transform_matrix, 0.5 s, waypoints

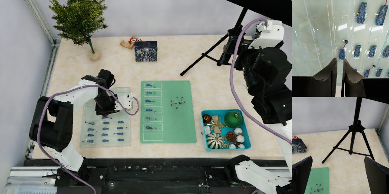R 315 -265 424, 99 -7 -11, -8 -100 -4, 86. L 274 220 40, -1 -20 -98, -100 -3 2, 12. Camera -155 16 959, 49 2 -87, 0 -100 -2
right matrix: 0.108 -0.077 0.991 0.315 -0.053 -0.996 -0.071 -0.265 0.993 -0.045 -0.112 0.424; gripper: 0.086
left matrix: 0.035 -0.999 -0.011 0.274 -0.979 -0.032 -0.199 0.220 0.199 0.018 -0.980 0.040; gripper: 0.012

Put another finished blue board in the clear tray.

right matrix: 0.107 -0.077 0.991 0.315 -0.053 -0.996 -0.071 -0.265 0.993 -0.045 -0.111 0.425
left matrix: -0.081 -0.997 -0.018 0.245 -0.976 0.083 -0.202 0.123 0.203 0.001 -0.979 0.069
